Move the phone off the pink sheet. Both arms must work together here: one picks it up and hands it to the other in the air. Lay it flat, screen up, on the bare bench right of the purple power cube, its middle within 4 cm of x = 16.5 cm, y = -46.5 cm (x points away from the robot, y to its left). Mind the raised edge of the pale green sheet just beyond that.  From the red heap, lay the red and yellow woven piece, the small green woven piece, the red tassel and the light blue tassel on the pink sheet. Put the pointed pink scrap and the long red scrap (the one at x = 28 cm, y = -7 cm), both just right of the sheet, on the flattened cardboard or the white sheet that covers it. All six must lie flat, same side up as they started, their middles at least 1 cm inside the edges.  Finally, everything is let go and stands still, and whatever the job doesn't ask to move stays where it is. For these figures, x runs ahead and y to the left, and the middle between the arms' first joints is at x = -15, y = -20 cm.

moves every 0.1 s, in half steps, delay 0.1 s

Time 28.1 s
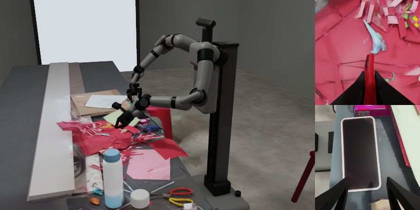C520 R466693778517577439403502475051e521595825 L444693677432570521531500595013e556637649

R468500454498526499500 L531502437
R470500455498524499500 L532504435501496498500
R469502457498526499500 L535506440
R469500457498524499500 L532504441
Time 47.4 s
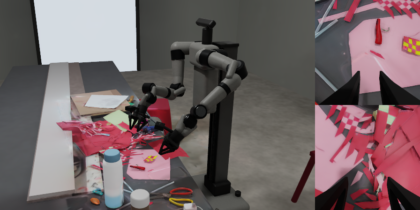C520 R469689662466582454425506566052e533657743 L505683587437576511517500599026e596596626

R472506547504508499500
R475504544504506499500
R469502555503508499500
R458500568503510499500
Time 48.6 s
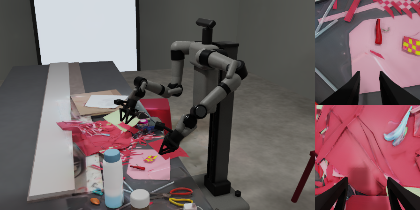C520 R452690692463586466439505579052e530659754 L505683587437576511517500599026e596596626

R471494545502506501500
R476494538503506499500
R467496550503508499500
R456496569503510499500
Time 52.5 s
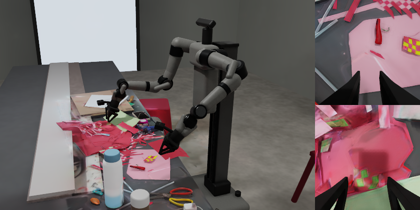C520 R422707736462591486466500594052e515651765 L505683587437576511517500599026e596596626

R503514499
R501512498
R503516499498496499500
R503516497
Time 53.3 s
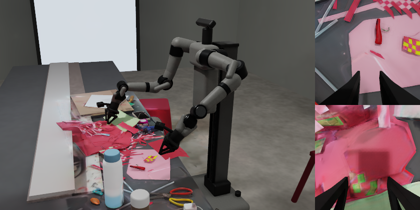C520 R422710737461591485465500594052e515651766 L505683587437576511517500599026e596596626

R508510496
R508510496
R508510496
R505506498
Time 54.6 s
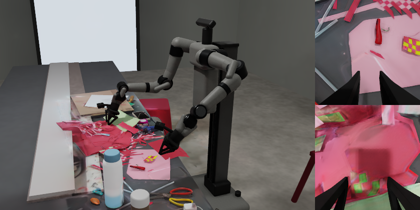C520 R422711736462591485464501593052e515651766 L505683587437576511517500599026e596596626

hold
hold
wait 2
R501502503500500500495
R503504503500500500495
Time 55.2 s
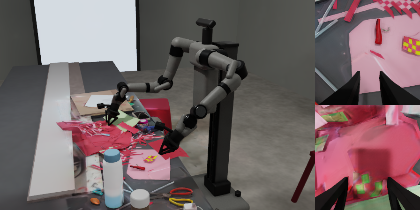C520 R422712736462591484463501593052e515651766 L505683587437576511517500599026e596596626

R503504503500500500495
R502502501500500500495
R502502501501500498495
R502500501501500498495
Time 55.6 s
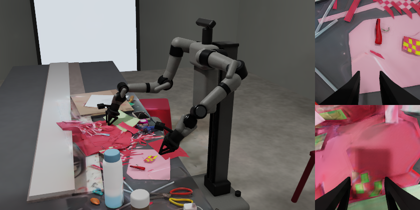C520 R423712736462591484463501593044e515651766 L505683587437576511517500599026e596596626

R500498500500500500495
R500500500500500500495
R500500500500500500495
R500500500500500500495
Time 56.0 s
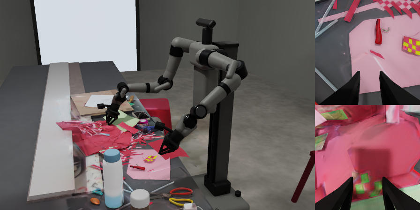C520 R423712736462591484463501593038e515651766 L505683587437576511517500599026e596596626

R500498500500500500495
R506472496500498500495
R513450492500494500508
R522416480499490502500
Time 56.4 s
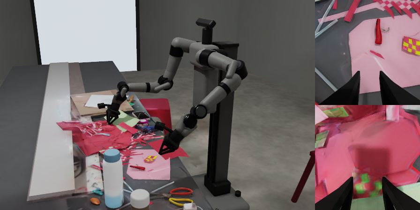C520 R424710736463592485462500593038e516651767 L505683587437576511517500599026e596596626

R532402471499486502500
R547416447500484500500
R557436431500482500500
R558470428498484499500
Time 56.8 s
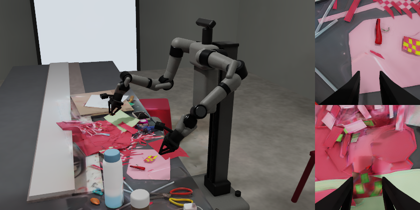C520 R431692729464591482454499589038e516652769 L505683587437576511517500599026e596596626

R547488436500486500500
R543502445503490499500
R529500462500492500500
R531502456498492499500
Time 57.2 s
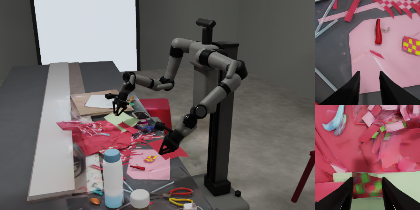C520 R440689716465591478445499584038e518653768 L505683587437576511517500599026e596596626

R536502449500490500500
R543498435500488500500
R530496453498492499500
R528498459498494499500
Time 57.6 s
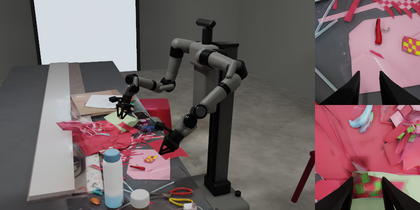C520 R447690706467591476439499579038e519654764 L505683587437576511517500599026e596596626

R536500449500492500500
R547500436500488500500
R531496456500492500500
R525496460500494500500
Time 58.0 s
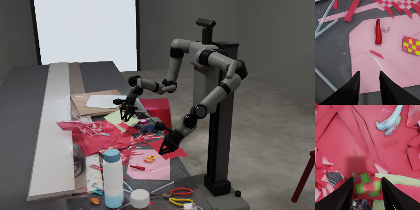C520 R454690696469591472434501575038e522655760 L505683587437576511517500599026e596596626

R533498450503492499500
R545496434501488498500
R532500458501494498500
R528500463503496499500
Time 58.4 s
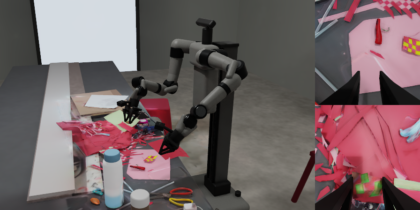C520 R460689687471591470429501570038e523655755 L505683587437576511517500599026e596596626

R535500451503492499500
R548498432501488498500
R531496456501494498500
R528498459500494500500
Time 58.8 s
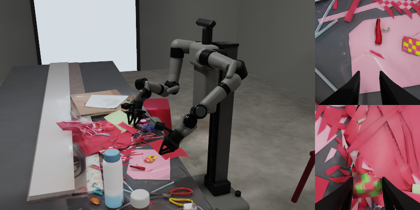C520 R466689677473591468425501566038e525654750 L505683587437576511517500599026e596596626

R535500451502490501500
R547502436501488498500
R525496456498494499500
R522496457499494502500
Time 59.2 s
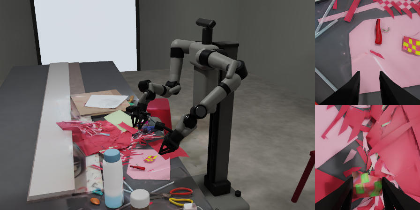C520 R473689668476591468421501561038e527653744 L505683587437576511517500599026e596596626

R532498446499492502500e518492462
R544498433500488500500e522488452
R530492451496492499500
R528508457498492499500
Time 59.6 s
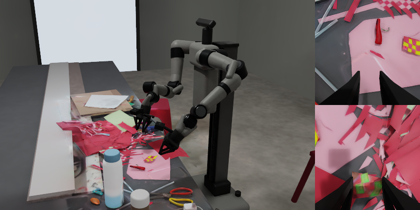C520 R479689659476591467417499556038e529651738 L505683587437576511517500599026e596596626

R529520449500490500500
R536524449501488498500
R525524448497490501500e510486472
R515534452497490501500e507486475
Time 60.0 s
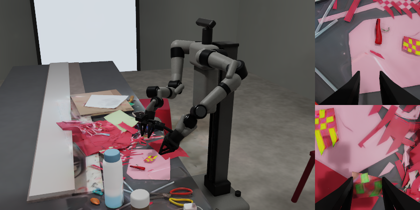C520 R485695650480592466414500551038e530649734 L505683587437576511517500599026e596596626

R517528466498492499500
R515530478499494497500
R504530482500496500500
R505534485500494500500
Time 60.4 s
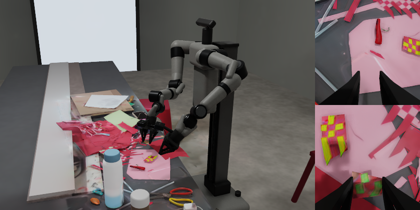C520 R488701644482592464411500546038e530647731 L505683587437576511517500599026e596596626

R498512487
R496504488
R496506488
R500510489500498500500
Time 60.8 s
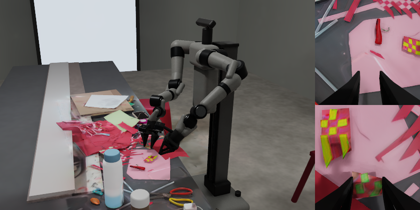C520 R489706642482592464410500544038e530646730 L505683587437576511517500599026e596596626

R497508490
R493504491
R495502492497498501500
R496504492
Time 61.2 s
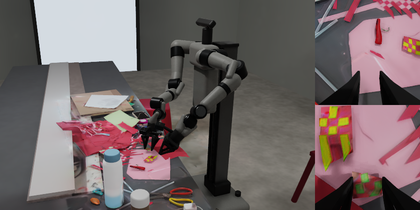C520 R490709641483592464410500543038e529645729 L505683587437576511517500599026e596596626

R496504492
R498504495
R496498494
R493494495
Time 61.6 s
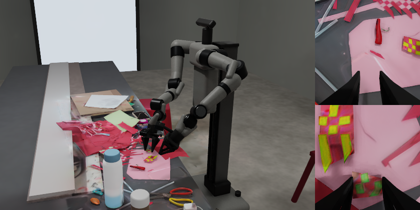C520 R490710641483592464409500542038e529645729 L505683587437576511517500599026e596596626

R495494496
R495494496
R495494496
R497496497
hold
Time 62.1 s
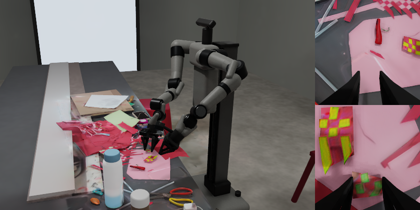C520 R490710641483592463409500542038e529645728 L505683587437576511517500599026e596596626

hold
hold
R498500499499500502515
R498500499500500500515
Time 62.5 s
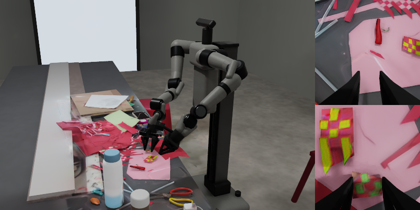C520 R490710640483591463409500542040e529644728 L505683587437576511517500599026e596596626

R499500502500500500510
hold
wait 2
R501484504503490499500
R500470511505482498500
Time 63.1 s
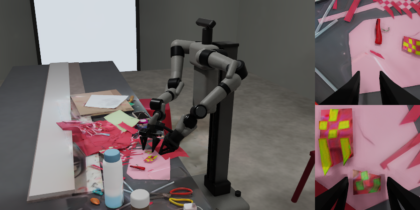C520 R489710640484592463409501542052e528644729 L505683587437576511517500599026e596596626

R494456517509472499500
R492454521509466499500
R489464524513464500500
R484474526513464500500
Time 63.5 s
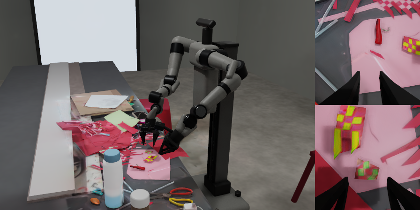C520 R490702643493593465403501523052e521639732 L505683587437576511517500599026e596596626

R487482525513464500500
R483490528514464503500
R484496526514464503500
R485496522514464503500
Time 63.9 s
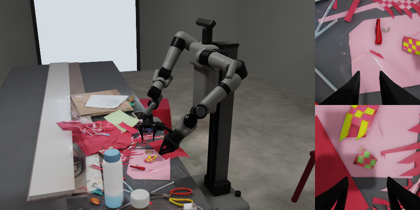C520 R489698646502596472400501496052e511629734 L505683587437576511517500599026e596596626

R485498522513464505500
R486500521513464505500
R484502522513464505500
R481502523512466507500
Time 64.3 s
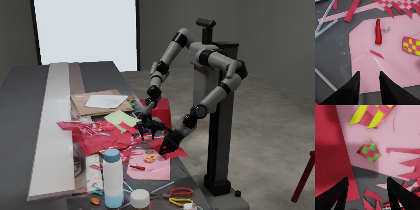C520 R489698649507598480405501470052e508620734 L505683587437576511517500599026e596596626

R484500520512464507500
R484500520512464507500
R484500522512464509500
R486500521509464510500
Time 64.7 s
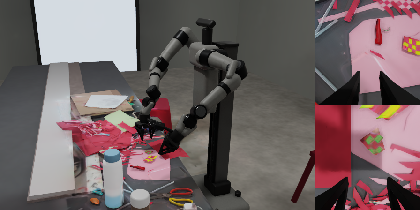C520 R488698652507599490416500447052e506614733 L505683587437576511517500599026e596596626

R485502522509464510500
R484500522511466510500
R487498519509464510500
R489498517509464510500
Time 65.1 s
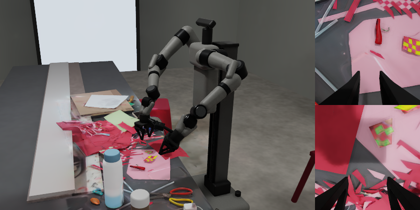C520 R486698655503600497432499427052e505610735 L505683587437576511517500599026e596596626

R485504522509464510500
R488504521509464512500
R489508519507464511500
R489512519507462511500
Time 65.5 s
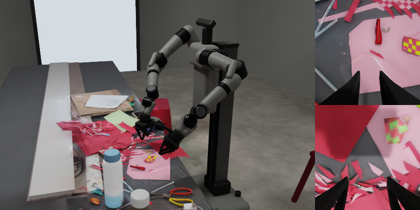C520 R484699658496600501453499412052e504608736 L505683587437576511517500599026e596596626

R487518519505464510500
R487520519502470511500
R488518515501478509500
R487516512502486507500
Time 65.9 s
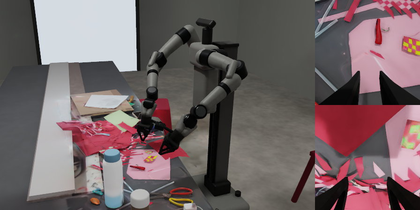C520 R483702661489599503474500403052e504607737 L505683587437576511517500599026e596596626

R492512505501488504500
R494512506501490504500
R495514507501492504500
R494514506501492504500
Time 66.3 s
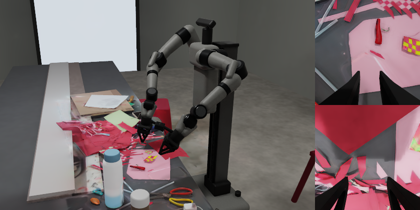C520 R482704662485599502482500402052e504607738 L505683587437576511517500599026e596596626

R494514506501492503500
R494512504499492502500
R499510502
R503508503
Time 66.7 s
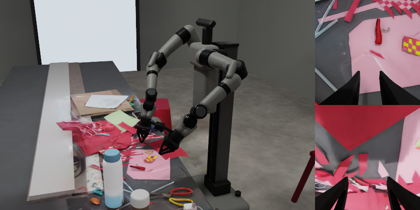C520 R481705663483599502487499401052e504607738 L505683587437576511517500599026e596596626

R501506503
R501506503
R502506501
R502506501
R501504503
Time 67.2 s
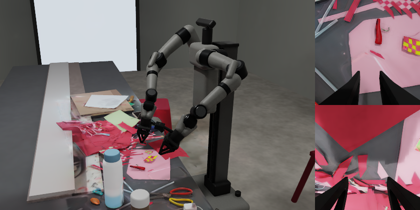C520 R481706663483599501488499401052e504607738 L505683587437576511517500599026e596596626

hold
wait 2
R501508504500500500495
R499516508500502500495
R500518511502502501495
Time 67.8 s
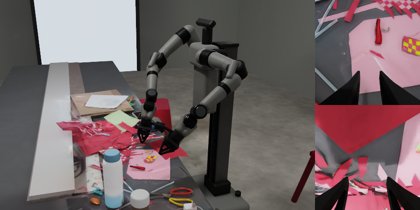C520 R481707663483599501488499401049e504608738 L505683587437576511517500599026e596596626

R499512508502502501495
R499508504500502500495
R495510502500502500495
R496512501500502500495
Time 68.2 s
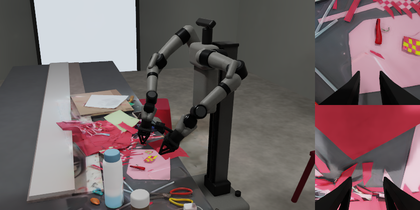C520 R481710665483599502488500401041e504609738 L505683587437576511517500599026e596596626

R497512501500502500495
R506508496498500499495
R504506495498500499495
R501502498500500500495
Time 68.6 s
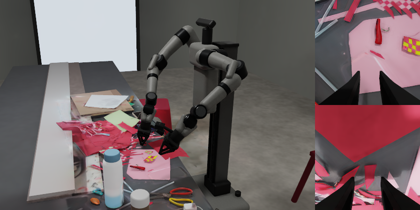C520 R481712665483599502486500401034e504611738 L505683587437576511517500599026e596596626

R501502498500500500495
R503500499500500500495
hold
hold
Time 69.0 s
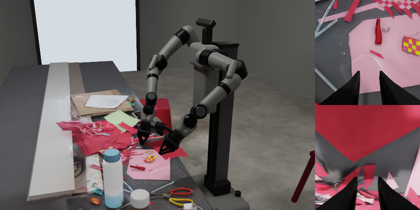C520 R480712665483598502487500401027e505611738 L505683587437576511517500599026e596596626

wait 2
R501506498500500500495
R501510496500500500495
R501510496500500500495
R499504496498498499495
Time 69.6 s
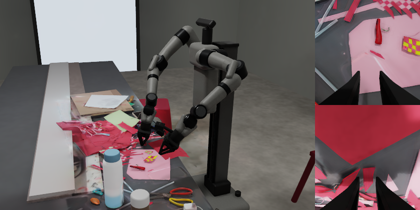C520 R481713665483598502486500401022e505612737 L505683587437576511517500599026e596596626

R499500497498500499495
R499500497498500499495
R499496497498500499495
R501496496498500499495
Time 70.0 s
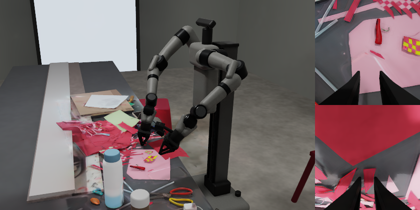C520 R481713665483599503487500401016e505612737 L505683587437576511517500599026e596596626

R499496497498500499495
R499496497497500501495
R499496497499500502495
R496496499500500500495
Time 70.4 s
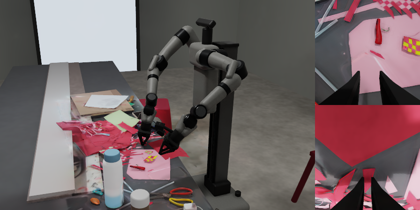C520 R481713665483599502488500401009e505612737 L505683587437576511517500599026e596596626

R496496501500500500495
R496496499500500500495
R498498499500500500508
hold
